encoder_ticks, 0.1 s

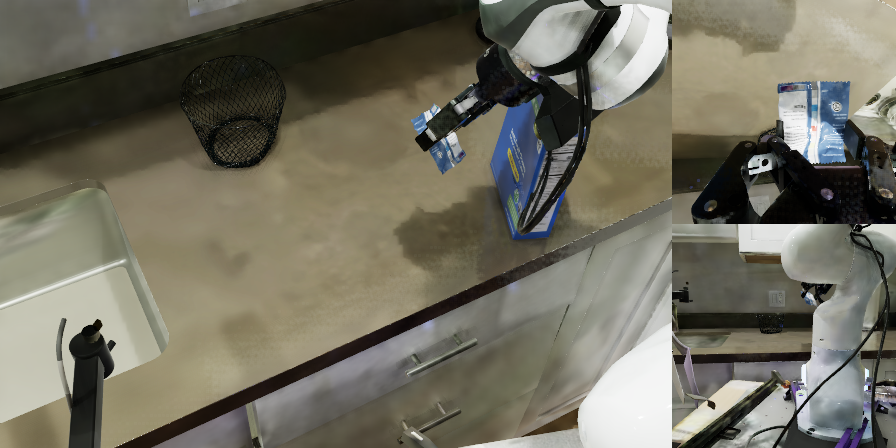R joints 25 -28 -21 -157 34 147 -58, 434 105 219, 27 47 -84, -65 73 21, 61. Camera -243 352 824, 66 -11 -74, -16 -99 0
2337,1733,1807,262,2432,3715,1385,61

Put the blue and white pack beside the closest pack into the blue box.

2364,1667,1658,307,2459,3594,1178,22
